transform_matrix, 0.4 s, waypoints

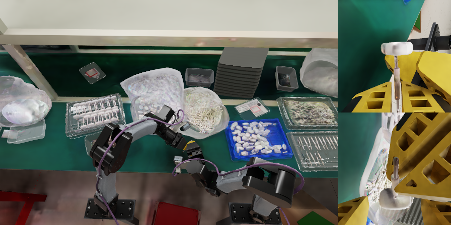R 263 -47 93, 94 17 -29, 23 27 93, 49. L 260 -13 94, -31 -77 -56, -47 -39 79, 5. Camera -115 44 965, 54 2 -84, 3 -100 -1
right matrix: -0.239 0.234 0.942 0.263 0.947 0.270 0.173 -0.047 -0.214 0.934 -0.286 0.093; gripper: 0.049
left matrix: 0.826 -0.473 -0.307 0.260 -0.509 -0.390 -0.767 -0.013 0.243 0.790 -0.563 0.094; gripper: 0.005

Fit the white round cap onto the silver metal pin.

right matrix: -0.226 0.233 0.946 0.258 0.948 0.274 0.159 -0.062 -0.222 0.933 -0.283 0.098; gripper: 0.050
left matrix: 0.821 -0.477 -0.314 0.258 -0.516 -0.382 -0.767 -0.013 0.246 0.791 -0.560 0.094; gripper: 0.000
